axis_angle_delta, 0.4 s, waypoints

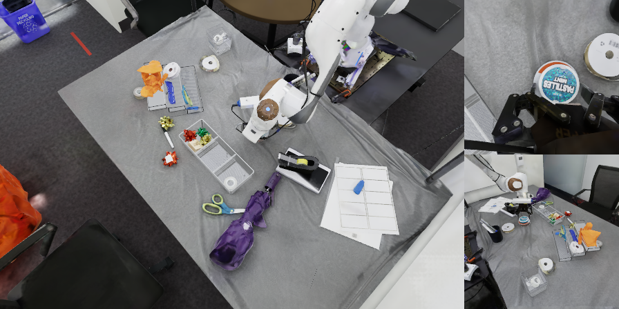R 576 4 39, -24 -27 -93, -80 60 3, 88. Camera 1107 418 1129, -30 -33 -89, -74 67 0

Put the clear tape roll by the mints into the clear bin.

position: 3.2 1.0 5.1; rotation: 0.34 -0.69 -0.64 10.4; gripper: 4.3
